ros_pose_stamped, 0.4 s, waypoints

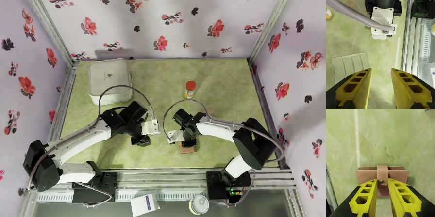R 180 -115 30, 4 12 -99, 99 11 5, 20. L 158 58 152, 6 -48 -87, -99 -12 1, 36. Camera -170 0 972, 50 -1 -87, -1 -100 0
right_pose: {position: {x: 0.1802, y: -0.1154, z: 0.0302}, orientation: {x: -0.664, y: -0.745, z: -0.057, w: 0.027}}
right_gripper: {position: 0.0201}
left_pose: {position: {x: 0.1583, y: 0.0579, z: 0.1517}, orientation: {x: 0.726, y: -0.640, z: 0.187, w: 0.169}}
left_gripper: {position: 0.0364}

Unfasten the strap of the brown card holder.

right_pose: {position: {x: 0.1660, y: -0.1278, z: 0.0312}, orientation: {x: -0.664, y: -0.746, z: -0.027, w: 0.031}}
right_gripper: {position: 0.0152}
left_pose: {position: {x: 0.1576, y: 0.0583, z: 0.1515}, orientation: {x: 0.725, y: -0.640, z: 0.189, w: 0.168}}
left_gripper: {position: 0.0360}
